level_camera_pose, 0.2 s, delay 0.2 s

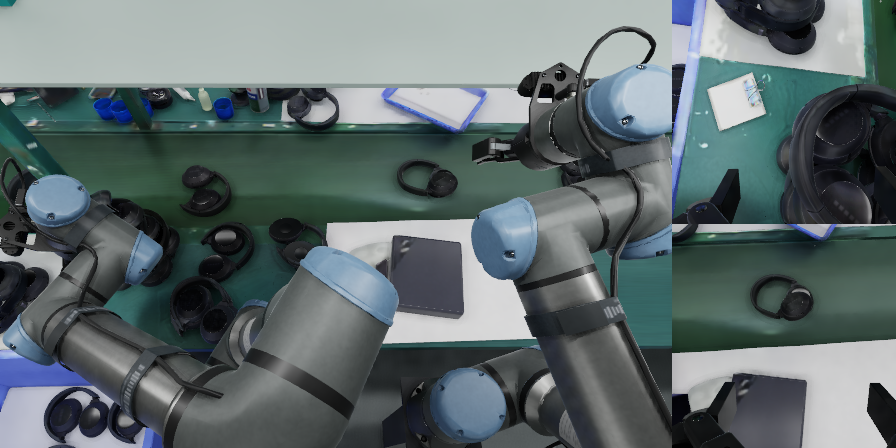R 306 525 455, 1 86 51, 100 0 -3, 88. L -528 729 363, -44 88 15, -7 -20 98, 88. Camera 952, 1 85 52, 100 -1 0
R576631364501586551600500497088 L368682341456588515493480598088

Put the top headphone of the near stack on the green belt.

L368682340456589514493481598084
